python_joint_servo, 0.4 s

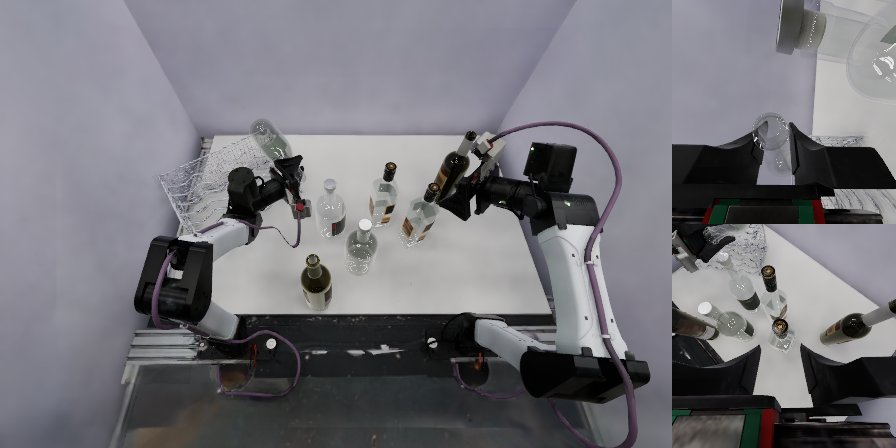R joints -5 64 73 -49 -43 -30, 288 -229 295, 62 63 -47, 71 -70 0, 64. L joints -10 90 43 45 44 83, 430 137 228, 59 -80 -4, -14 -6 -99, 35. Camera -112 44 853, 50 -1 -87, -1 -100 0
right.servo_j([-0.095, 1.118, 1.280, -0.858, -0.742, -0.525])
right.gripper.move(0.064)
left.servo_j([-0.179, 1.566, 0.749, 0.786, 0.759, 1.441])
left.gripper.move(0.035)

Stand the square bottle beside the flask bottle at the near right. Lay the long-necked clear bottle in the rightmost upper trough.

right.servo_j([-0.095, 1.118, 1.280, -0.858, -0.742, -0.523])
left.servo_j([-0.167, 1.576, 0.708, 0.889, 0.729, 1.581])
left.gripper.move(0.000)
